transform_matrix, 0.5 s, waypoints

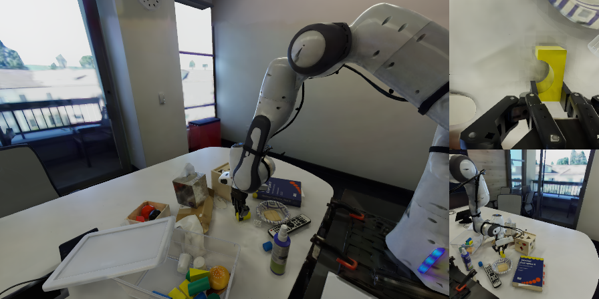R 535 1 22, 0 0 -100, -88 48 0, 30. Camera 171 536 603, 59 -72 -37, -78 -63 -2
matrix: -0.481 -0.877 0.002 0.535 -0.877 0.481 0.001 0.001 -0.002 -0.002 -1.000 0.022; gripper: 0.030

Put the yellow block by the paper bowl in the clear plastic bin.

matrix: -0.481 -0.877 -0.005 0.533 -0.877 0.481 -0.002 0.003 0.004 0.003 -1.000 0.036; gripper: 0.000
